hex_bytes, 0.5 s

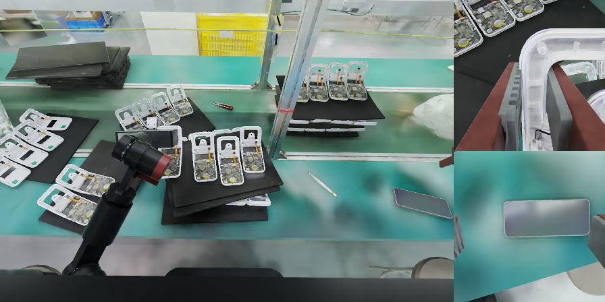R 641 482 329, 10 95 30, 95 -1 -30, 70. L -213 520 473, -7 67 74, 100 2 7, 12. Base. Head 0 52. Camera 697, 1 79 62, 100 -1 0

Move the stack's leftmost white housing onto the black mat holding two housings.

8008008008008008000009082AAAC640B981A41FFF8008007FC800800
